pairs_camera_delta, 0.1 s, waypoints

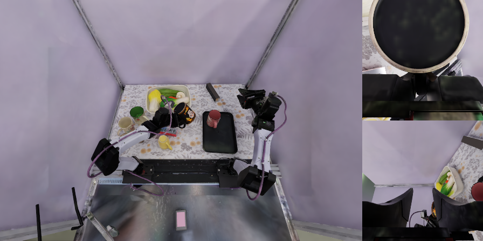R 332 -152 777, -19 -78 59, 17 57 80, 46. L 7 7 906, 69 -26 68, 69 -4 -72, 15. Camera 972, -1 -51 -86

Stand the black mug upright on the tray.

R: position x=-30 y=+9 z=-5 rotation rx=-0.1 ry=-2.5 rz=-4.3 grip=-1 | L: position x=+11 y=-24 z=-42 rotation rx=+1.3 ry=+12.0 rz=-5.8 grip=-15
